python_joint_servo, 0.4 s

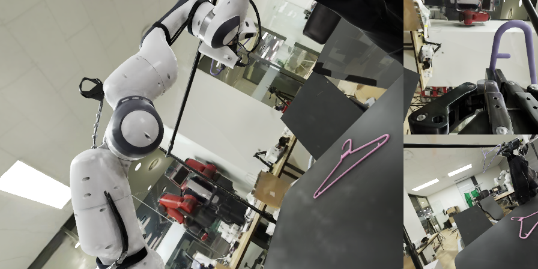R joints -49 47 38 -59 65 101 -9, 785 -116 591, 45 89 0, 1 -1 100, 6. Camera -60 -582 365, 68 71 17, 47 -24 -85
arm.servo_j([-0.852, 0.821, 0.667, -1.036, 1.132, 1.758, -0.153])
arm.gripper.move(0.006)

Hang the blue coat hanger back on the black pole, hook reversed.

arm.servo_j([-0.958, 0.679, 0.696, -1.268, 1.193, 1.759, -0.237])
arm.gripper.move(0.000)
